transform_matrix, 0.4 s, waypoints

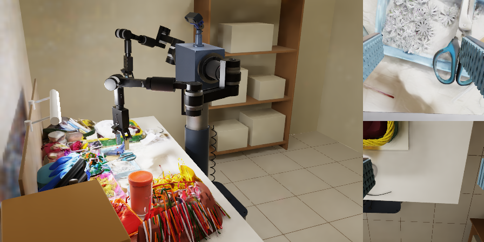R 379 -424 285, 4 1 -100, 4 -100 0, 84. L 572 236 144, 0 0 -100, 32 -95 0, 69. Base. Camera 881 1853 872, -34 -87 -34, -93 36 0
right matrix: 0.999 0.037 0.036 0.379 0.037 -0.999 0.005 -0.424 0.036 -0.004 -0.999 0.285; gripper: 0.084
left matrix: 0.947 0.323 -0.004 0.572 0.323 -0.947 0.002 0.236 -0.003 -0.003 -1.000 0.144; gripper: 0.069
base: 0.000 0.000 0.000

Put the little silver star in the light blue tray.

done
